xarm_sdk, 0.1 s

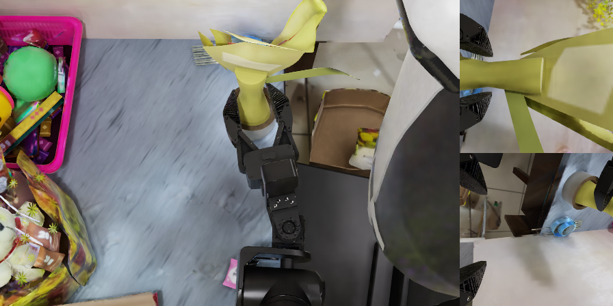R 23 -292 103, 69 -38 -62, 10 -80 59, 92. L 265 -186 113, 41 -91 1, -91 -41 6, 52. Camera 203 253 967, 8 -35 -93, -98 -22 0
right.set_servo_cartesian([23.2, -292.1, 103.2, 136.3, -30.8, 33.2])
right.set_gripper_position(850)
left.set_servo_cartesian([264.8, -185.5, 112.5, 79.0, -86.5, 35.4])
left.set_gripper_position(475)

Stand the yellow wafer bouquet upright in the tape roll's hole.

right.set_servo_cartesian([23.2, -292.1, 103.2, 136.2, -30.9, 33.3])
left.set_servo_cartesian([266.4, -183.6, 105.5, 73.0, -85.6, 42.1])
left.set_gripper_position(421)
